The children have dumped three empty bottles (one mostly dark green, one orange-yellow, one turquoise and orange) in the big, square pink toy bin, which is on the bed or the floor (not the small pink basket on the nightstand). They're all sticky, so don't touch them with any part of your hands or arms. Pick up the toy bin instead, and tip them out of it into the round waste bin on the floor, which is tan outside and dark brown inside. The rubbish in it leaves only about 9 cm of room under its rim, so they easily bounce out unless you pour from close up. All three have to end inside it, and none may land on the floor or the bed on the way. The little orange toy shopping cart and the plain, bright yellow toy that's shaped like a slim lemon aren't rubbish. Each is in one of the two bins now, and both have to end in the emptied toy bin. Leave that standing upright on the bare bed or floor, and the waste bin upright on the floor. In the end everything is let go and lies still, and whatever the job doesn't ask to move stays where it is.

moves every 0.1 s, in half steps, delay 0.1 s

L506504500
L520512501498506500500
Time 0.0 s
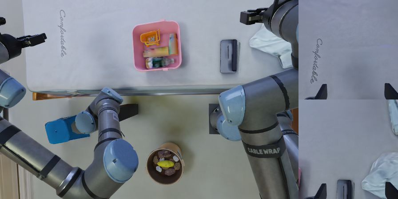C606 R544653307498589546600501502088 L346647302497588548600502503088

L544528501496514498500
L574546501492522499500
L604564497488532499500
L634582490484542499500
L661600478482550501500
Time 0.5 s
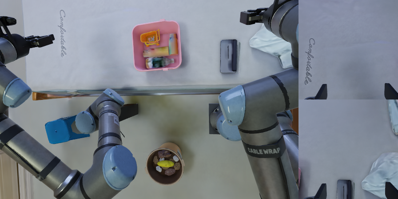C606 R544653307498589546600501502088 L354652302501589545600501495088

L684616463480558501500
L700628441476564504500
L709638419476570506500
L661608428480556505500
L662612408481558509500
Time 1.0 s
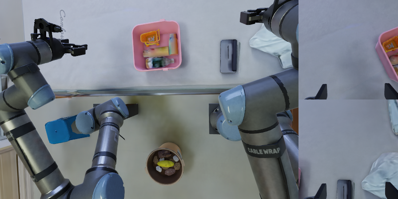C606 R544653307498589546600501502088 L382669296512593533594500465088

L658618388481562511500
L667630362479570514500
L628604383483556511500
L623610365483560513500
L611614348485564515500
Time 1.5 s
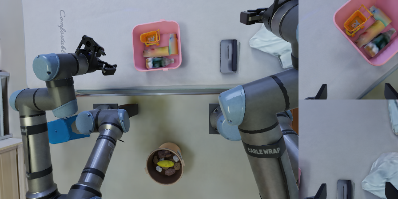C606 R544653307498589546600501502088 L406686280516597519578500437088

L606622326485570519500
L595626311485574521500
L574624306488572523500
L553618312490570523500
L533608323491564521500
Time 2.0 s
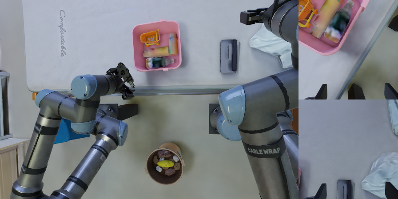C606 R544653307498589546600501502088 L421704255511599506551500414088

L517594342493558519500
L504580365495550516500
L498564392497540514500
L494546422499528510500
L494530450498518506500
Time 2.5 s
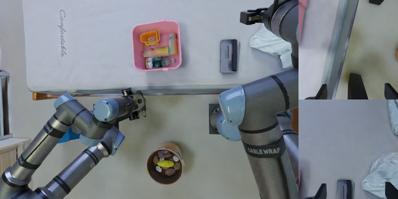C606 R544653307498589546600501502088 L424718232502600501525500403088

L496518472498510504500
L497510486
L500504494
L500502496
hold
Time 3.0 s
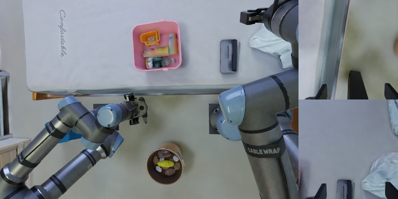C606 R544653307498589546600501502088 L424720228500600500519500402088

L504502498
L516504495
L535506491
L561512482502502500500
L590518469
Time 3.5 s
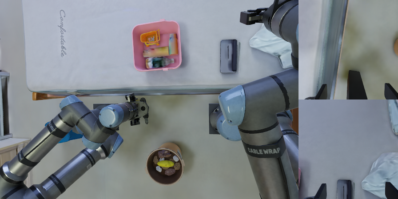C606 R544653307498589546600501502088 L425721227500600500518500402088

L615530450502504498500
L637544424
L655562393500504498500
L664584356
L663608316500504498500
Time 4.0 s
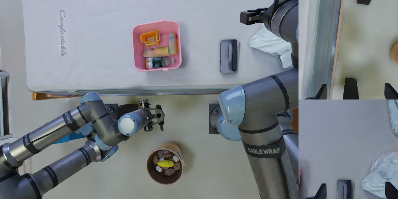C606 R544653307498589546600501502088 L442727218500600500517500401088

L623590347
L611608316500504500500
L591628283500504500500
L567606321
L551630286500504500500
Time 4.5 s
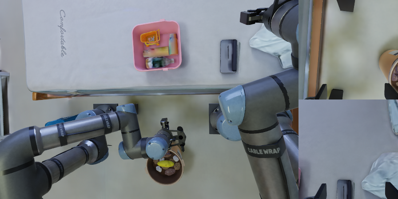C606 R544653307498589546600501502088 L462742192500600500514500401088

L525650260
L512622305
L486644280500504498500
L457658268
L459628316
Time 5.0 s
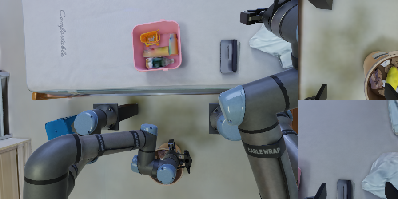C606 R544653307498589546600501502088 L466762160500600500513500401088

L434640306498504498500
L412644312
L394650315
L414618360
L411608378500502500500
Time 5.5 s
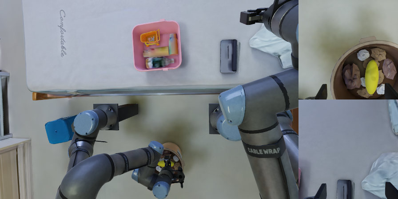C606 R544653307498589546600501502088 L455784131500600500511500401088

L421590403
L435572427
L454548449
L474530470
L489514483
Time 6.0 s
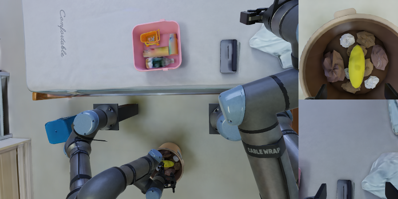C606 R544653307498589546600501502088 L443797117500600500510500400088

L497506490
L502502496
L504500498
hold
hold
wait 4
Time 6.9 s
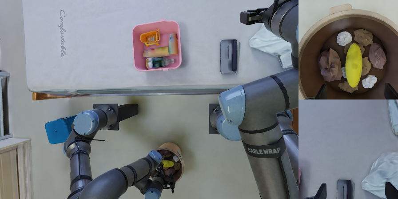C606 R544653307498589546600501502088 L443798115500600500510500400088

L502518498
L503564492500504500500
L503624484
L497678482500508500500
L487702485500508500500
L481682491500508500500
L482632495
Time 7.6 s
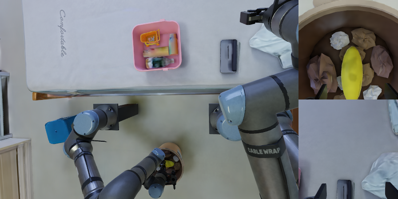C606 R544653307498589546600501502088 L443817113500600500508500400088

L486582499
L490544499
L494522498
L496510498
L496506498
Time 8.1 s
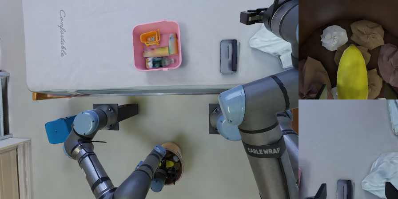C606 R544653307498589546600501502088 L442830113500600500506500400088

hold
hold
hold
hold
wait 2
L502498502500500500460
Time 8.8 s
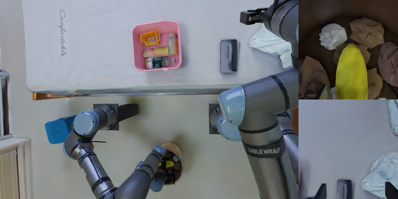C606 R544653307498589546600501502088 L441830113500600500505500400088

L502498502500500500460
L502498502500500500460
L502496502
L502496500500500500460
L500498500500500500460
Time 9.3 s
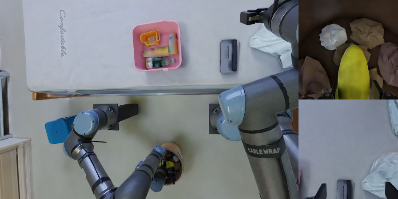C606 R544653307498589546600501502088 L441830113500600500505500400051

L500486500500500500460
L500476500500500500460
L500464500500500500460
L500458500
L500454500
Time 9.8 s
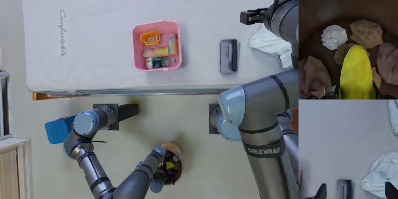C606 R544653307498589546600501502088 L441827113500600500505500400047

L498452500
L498452500
L498454500
L500454500
L500454498
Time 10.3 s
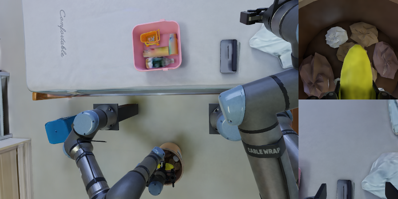C606 R544653307498589546600501502088 L441820113500600500505500400047

L500454498
L500452498
L500452500
L498452500
L498450500
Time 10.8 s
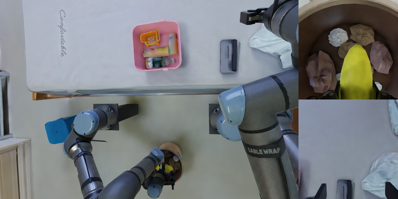C606 R544653307498589546600501502088 L441813113500600500505500400047

L498454500
L500466500
L500478498
L500488498
L500494498
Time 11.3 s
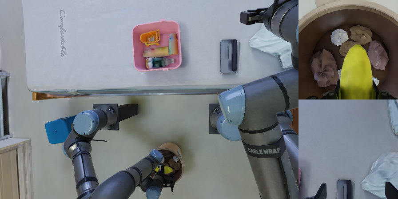C606 R544653307498589546600501502088 L441807113500600500505500400047

hold
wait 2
L491496491
L467482466500506500490
L429460429500512500490
L378434390500522500490
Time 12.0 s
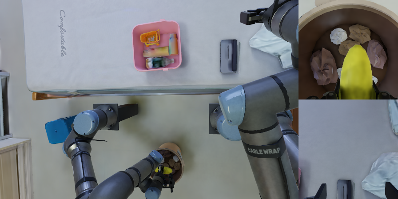C606 R544653307498589546600501502088 L440806112500600500505500400047

L323406356500530500490
L347420379500526500490
L300400370500532500490
L254384371500536500490
L294404398500530500490
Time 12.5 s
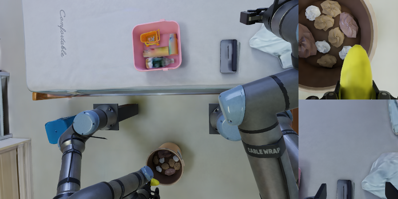C606 R544653307498589546600501502088 L417794094500600500491500400047

L244384404500534500490
L307414436498526500490
L259394445498532500490
L315420463498524500490
L266400475500530500490
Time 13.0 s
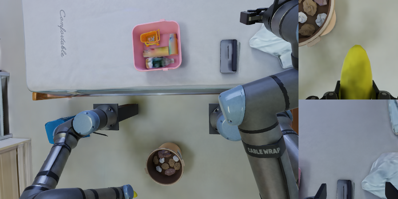C606 R544653307498589546600501502088 L383779080500600500475500403047

L233386493500532500490
L279406500500528500490
L265400519500528500490
L276404536500528500490
L293410545500526500490
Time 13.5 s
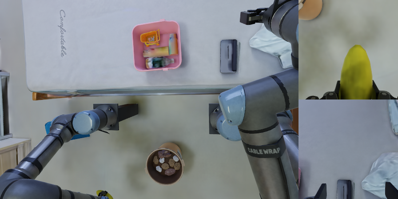C606 R544653307498589546600501502088 L349764079500600500461500408047

L333426542500522500490
L386450532500514500490
L433470519498508500490
L465484509
L484492503
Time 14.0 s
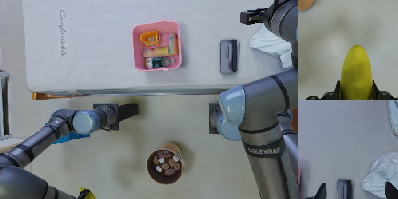C606 R544653307498589546600501502088 L326754085500600500452500412047

L492496501
hold
hold
hold
hold
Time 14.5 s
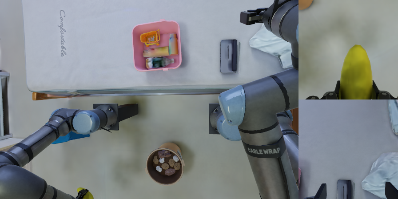C606 R544653307498589546600501502088 L324753085500600500452500412047

hold
R485506509498494498500
R442522536493476492500
R377548569487448485500
R295580599480418475500
R316572585482426479500
R252602586478406472500
R308582560482428479500
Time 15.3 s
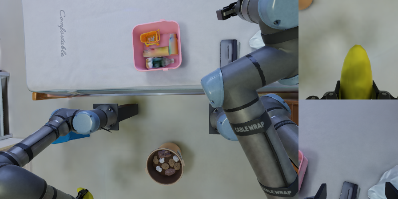C606 R525661317494592538595494529088 L324753085500600499452499412047

R241616553478404472500
R298594533484426479500
R230632515480402471500
R290606505484424479500
R234644479482404473500
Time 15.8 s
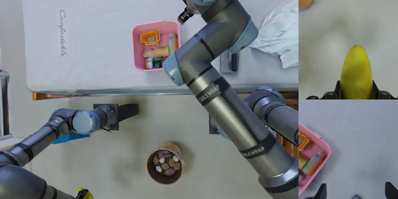C606 R491676325493596526572487568088 L324753085500600499452499412047

R296612477486426479500
R258644449484410475500
R316612455487432481500
R297632432484422479500
R306634422487424481500
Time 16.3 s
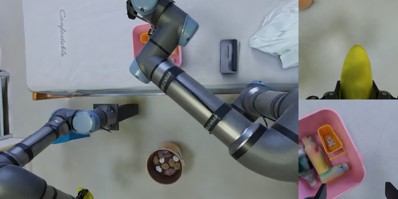C606 R458695321496599515536487593088 L324753085500600500452500412047

R334620424489434483500
R380588442491452489500
R427556461495470492500
R460530479498484496500
R481514489498492498500
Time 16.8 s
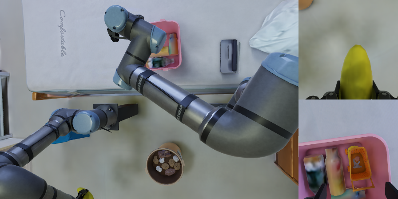C606 R436711312500600509506491599088 L324753085500600500452500412047

R490508495
R494504498
hold
hold
hold
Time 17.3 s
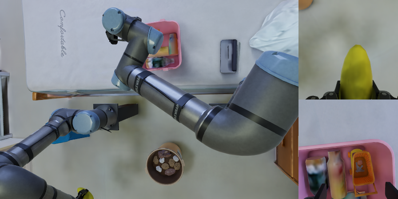C606 R434712311500600508503492600088 L324753085500600500452500412047

hold
hold
R504510502500500500460
R504522504500500500460
R504524504500500500460
R504534504
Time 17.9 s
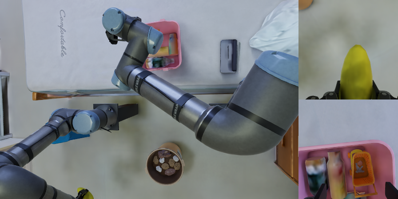C606 R434713311500600508503492600084 L324753085500600500452500412047

R504538506500500500460
R504544506500500500460
R504538506500500500475
R504542504500500500476
R504542504500500500479
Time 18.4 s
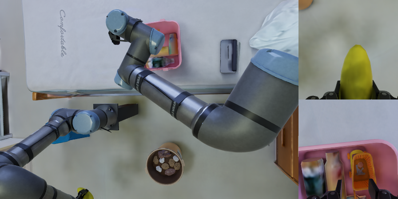C606 R434718311500600508503492600038 L324753085500600500452500412047

R504546504500500500491
R504548506
R504548506
R504546506
R504544504
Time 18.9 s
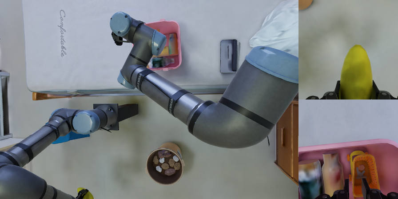C606 R434725312500600508503492600023 L324753085500600500452500412047

R504534504
R504532502
R504528502
R504528502
R502528502
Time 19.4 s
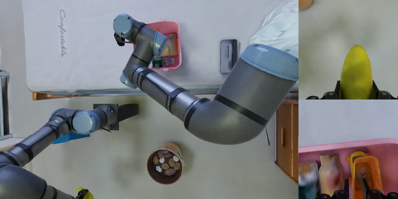C606 R435730313500600508503492600023 L324753085500600500452500412047

R502526502
R502524502
R502522502
R502520502
R502518502
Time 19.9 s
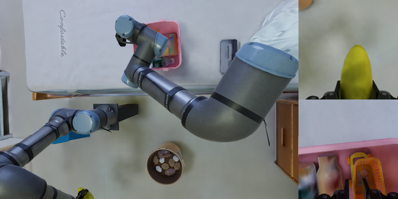C606 R435733313500600508503492600023 L324753085500600500452500412047

R502516502
R502514500
R502514500
R502512500
R502512500
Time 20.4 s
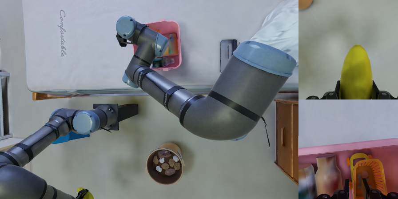C606 R435735313500600508503492600023 L324753085500600500452500412047

R502510500
R502510500
R502510502
R504510502
R504510502
